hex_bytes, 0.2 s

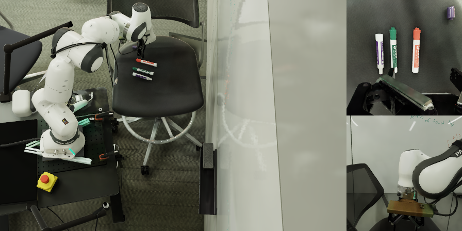R -151 1875 1314, 0 100 0, 29 0 96, 85. Camera 1982, 0 90 44, 100 0 0

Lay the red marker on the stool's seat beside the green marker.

done
